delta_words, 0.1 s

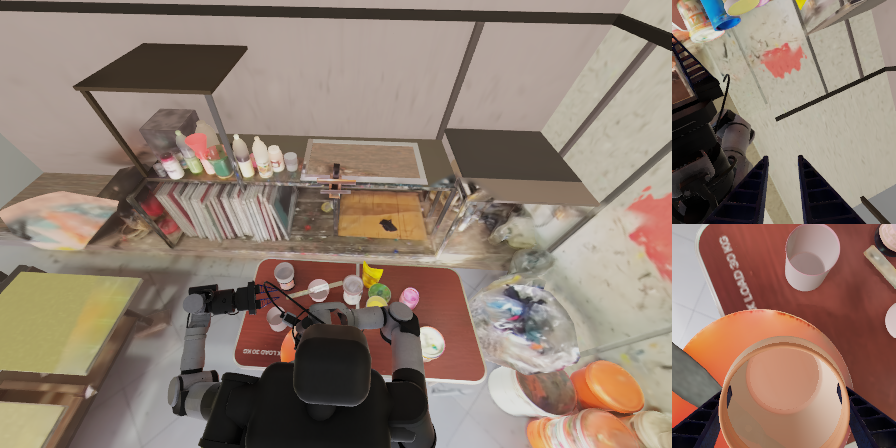R -130 1088 313, -38 91 17, 41 -1 91, 86. L -224 942 418, 97 14 22, -16 -35 92, 26. Camera 1349, 1 77 63, 100 -1 0

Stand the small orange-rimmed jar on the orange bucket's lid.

R right 1 down 12 tipaway 0 close 11 L right 0 tipaway 0 open 1
